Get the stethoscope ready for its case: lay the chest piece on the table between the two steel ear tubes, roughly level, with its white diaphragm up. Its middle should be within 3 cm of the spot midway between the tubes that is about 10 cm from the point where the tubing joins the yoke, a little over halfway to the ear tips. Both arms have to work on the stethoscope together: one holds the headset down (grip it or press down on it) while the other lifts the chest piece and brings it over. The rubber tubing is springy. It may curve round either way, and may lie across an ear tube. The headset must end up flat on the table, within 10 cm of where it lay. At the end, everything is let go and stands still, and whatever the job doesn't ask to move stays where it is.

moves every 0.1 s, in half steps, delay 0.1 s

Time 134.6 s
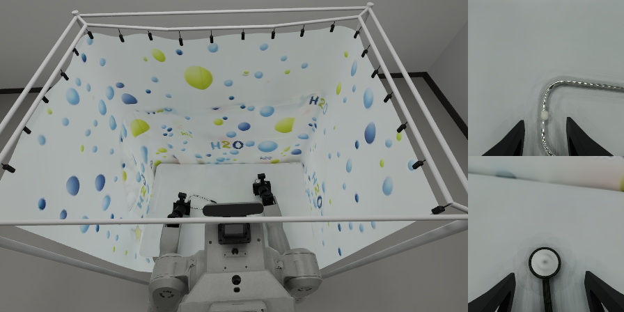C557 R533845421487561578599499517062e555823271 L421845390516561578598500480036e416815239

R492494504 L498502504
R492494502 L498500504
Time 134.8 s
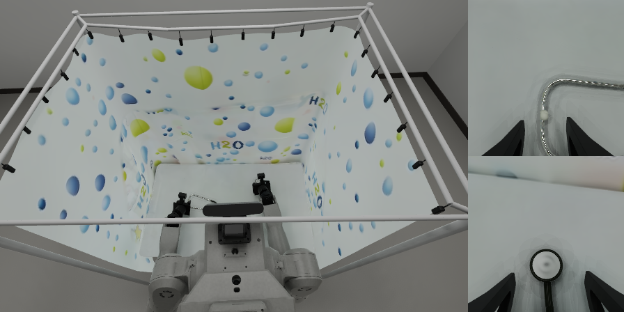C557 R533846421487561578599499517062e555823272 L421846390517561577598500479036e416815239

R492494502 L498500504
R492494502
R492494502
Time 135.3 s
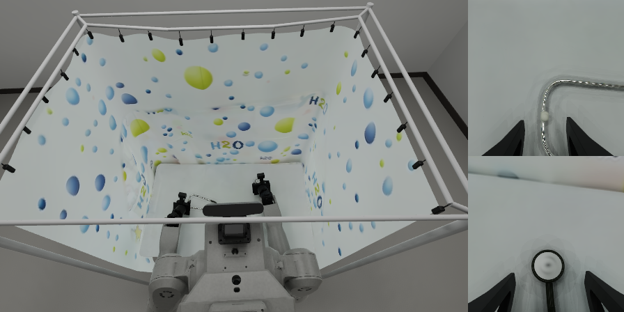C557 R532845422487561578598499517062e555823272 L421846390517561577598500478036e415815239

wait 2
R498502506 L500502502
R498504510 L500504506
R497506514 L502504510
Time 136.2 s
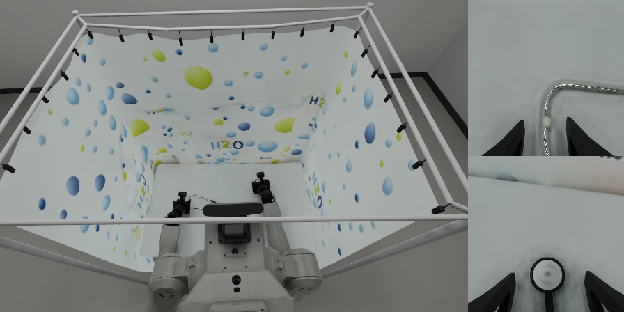C557 R532846424487561578598499517062e555823274 L421847392517561577598500478036e415815241

R496508510500498500496 L502506508500498500495
R496510510 L502508508500498500495
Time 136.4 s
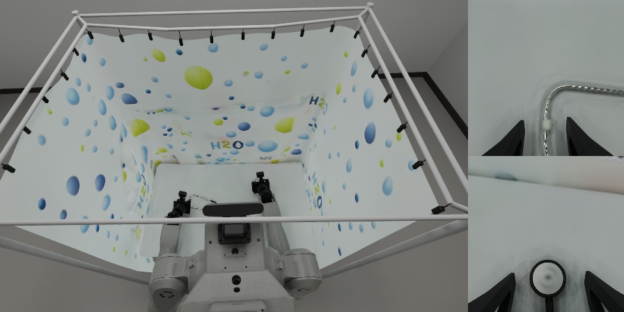C557 R532847425486561578598500518061e554823275 L421847393517562577598500478036e415816242

R500508508 L504506506
R502510506 L504508504e494498504
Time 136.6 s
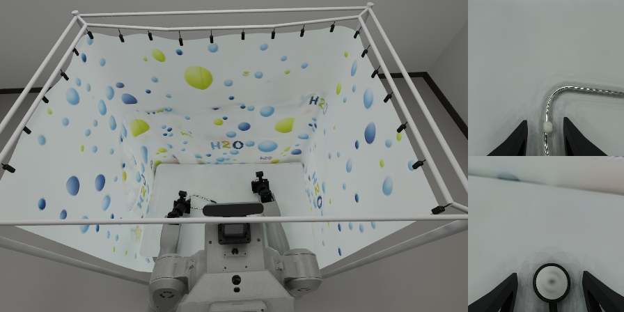C557 R531848426486561578598500518058e554823276 L421848393517562577598500479031e416816243

R500512506 L502510504e492498502
R500514506 L502512504
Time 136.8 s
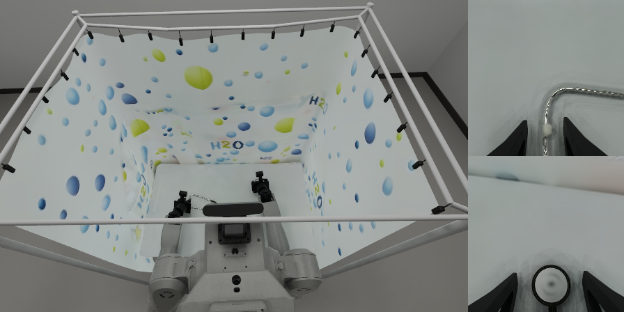C557 R531849426486561578598500518058e554823276 L422849394517562577598500479031e416816243

R500514504e512500505 L496512504
R500508502e512500503 L498510502
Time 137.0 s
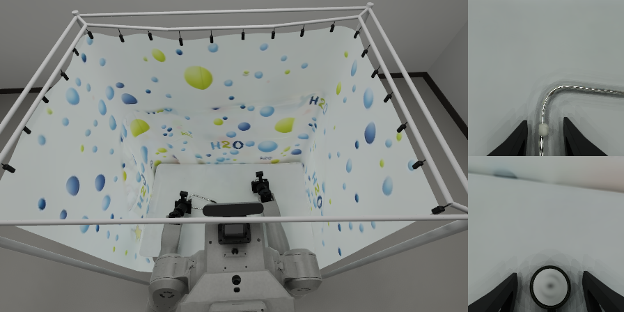C557 R531850427486561578598500518058e554823277 L422850394517562577598500479031e415816243

R502506500 L498512500
R506502500 L500512500
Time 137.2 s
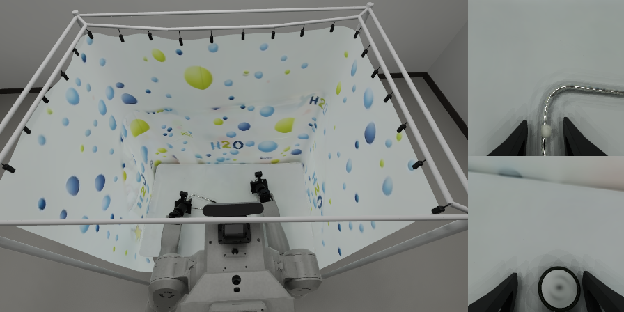C557 R529851427485561578598500519058e555823277 L421851394517562577598500479031e415816243

R506502500 L500512500
R504502500 L500510500
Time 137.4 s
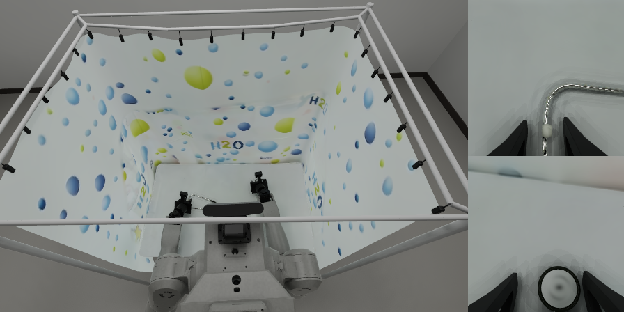C557 R529851427485561578598500519058e555823277 L421851394517561577598500479031e415816243

R500500500 L500500500
L500500500
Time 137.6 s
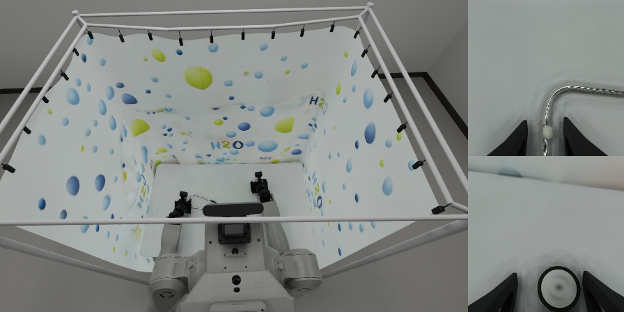C557 R529851427485561578598500519058e555823277 L421851395517561578598500479031e415816243

hold
hold
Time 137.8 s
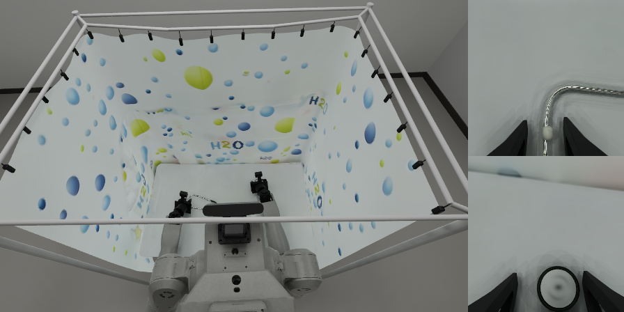C557 R529851427485561578598500519058e555823277 L421851395517561577598500479031e415816244

hold
R502500500500500500460 L500502500500500500469
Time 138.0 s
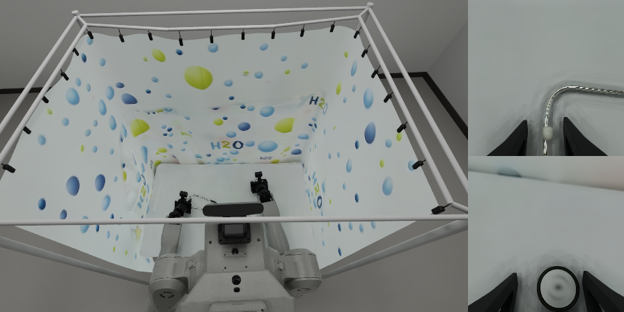C557 R529851427485561578598500519058e555823277 L421851395517561577598500479031e415816244

R502500500500500500460 L500502500502500500469
R500500500500500500460 L502502498500500500483
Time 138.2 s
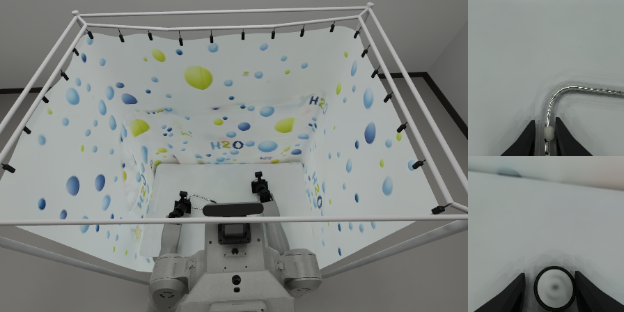C557 R529851427485561578598500519039e555823277 L421851395516561578598500479013e415816244

R500500500500500500467 L502502498500500500493
R500500500500500500467 L502500500500500500493
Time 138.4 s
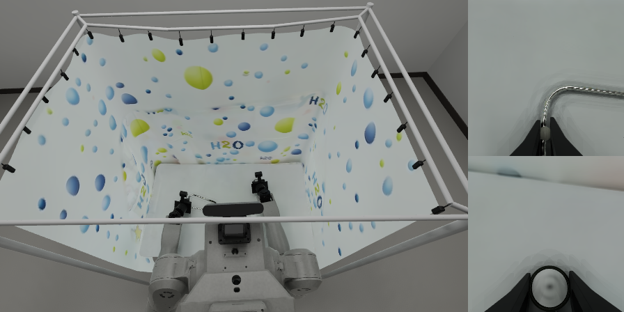C557 R529851427485561578598500519034e555823277 L421851395516561578598500479009e415816244

R500500500500500500467 L502500500500500500493
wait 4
R480484499500494500490
R460468498500486500490
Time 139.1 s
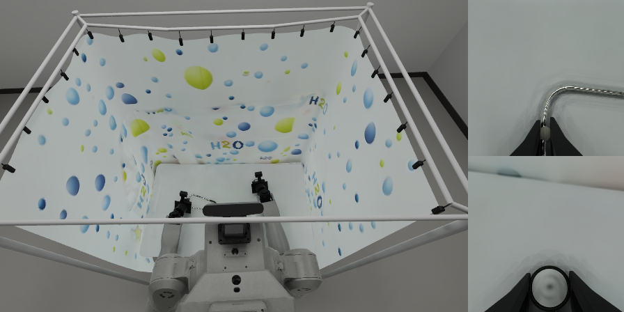C557 R529851427485561578598500519034e555823277 L421851395516561578598500479009e415816244

R440462497502482502490
R430462501506482502490
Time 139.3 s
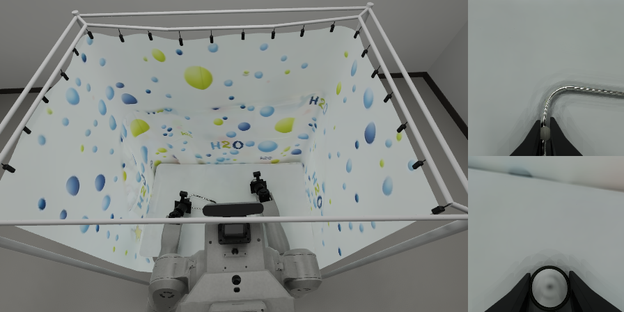C557 R525849426481561577597500524034e556823278 L421851395516561578598500479009e415816244

R428468500506484500490
R456482500504490500490
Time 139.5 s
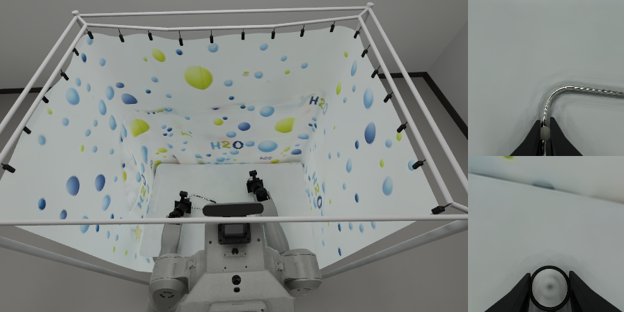C557 R518846426476560576596501529034e556823279 L421851395516561578598500479009e415816244

R456482500506488502490
R444484497506484502490
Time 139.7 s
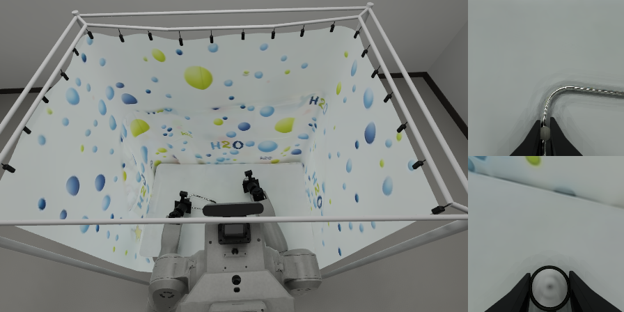C557 R512844426472559576594501534034e556823280 L421851395516561578598500479008e415816244

R428482496506478502490
R446484497506484502490
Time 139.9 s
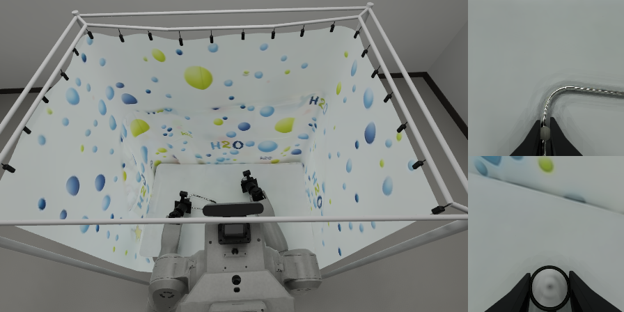C557 R507842425468557575592501539034e557823281 L421851395516561578598500479008e415816244

R452490500506484500490
R442498495504478500490
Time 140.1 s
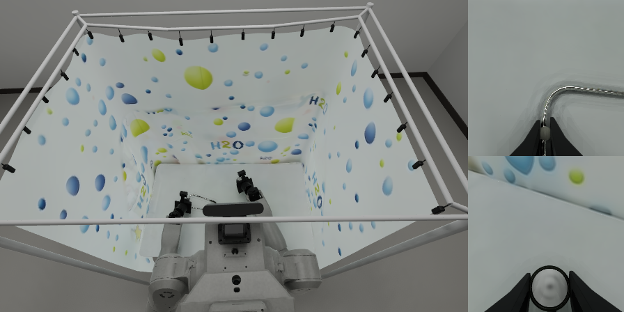C557 R500841425462555574589501545034e557823283 L421851395516561578598500479008e415816244

R432498495504474500490
R426494492504472502490
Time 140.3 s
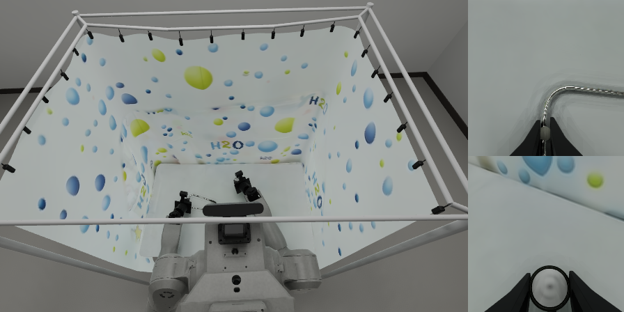C557 R494841424456555571585501552034e559822285 L421851395516561578598500479008e415816244

R428494492502470500490
R444498495502474498490e524492543
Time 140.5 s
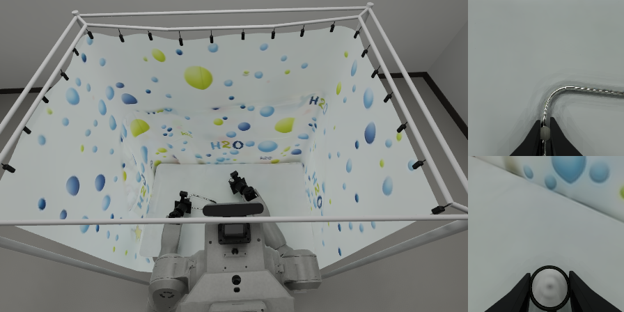C557 R486841422448554567580502560034e560822288 L421851395516561578598500479008e415816244

R446496495502472498490
R440496489502468500490
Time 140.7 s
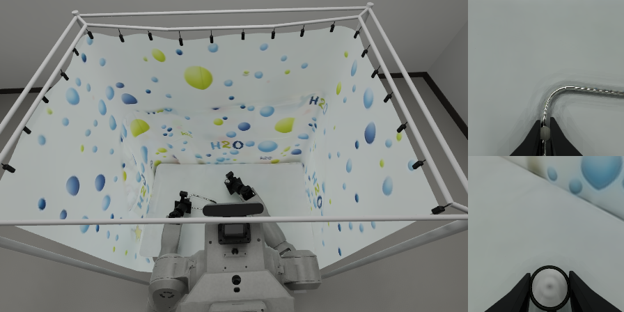C557 R480841421442554562573501568034e562821292 L421851395516561578598500479008e415816244

R456496492502476500490
R454494490502474500490
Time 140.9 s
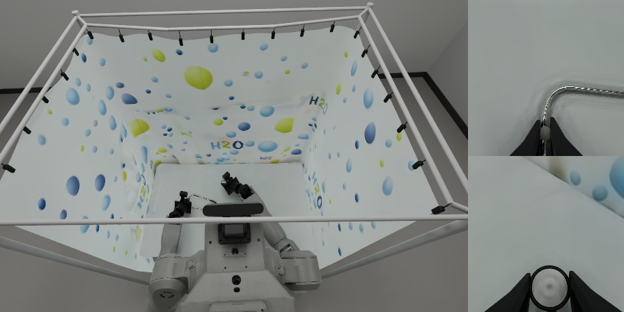C557 R474841419436554555566501576034e564820296 L421851395516561578598500479008e415816244

R443498479500466500490
R439500475500460498490
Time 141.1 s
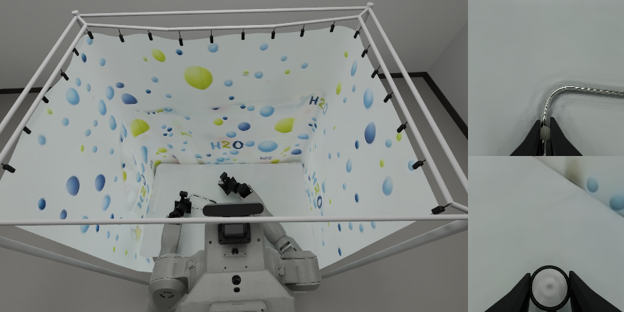C557 R469841417431553548558501582034e565819300 L421851395516561578598500479008e415816244

R443492479502460498490
R449492477502460498490
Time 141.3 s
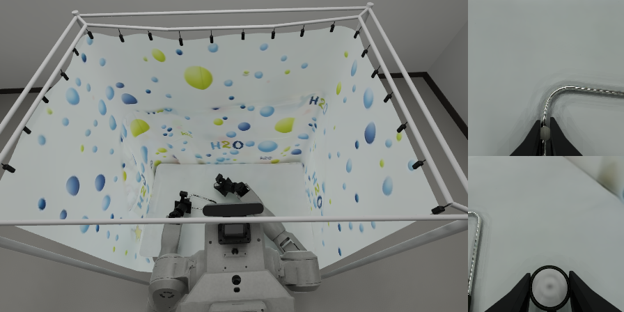C557 R462841413424554537545502589034e566818305 L421851395516561578598500479008e415816244

R453494476502462496490
R457496472502462494490
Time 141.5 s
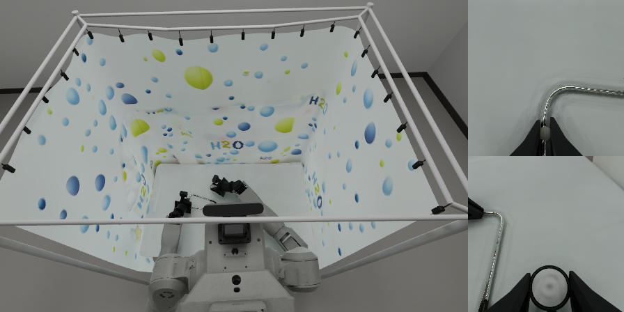C557 R456841410420554526532502595034e567816311 L421851395516561578598500479008e415816244

R460496468500462494490
R464494468500462494490
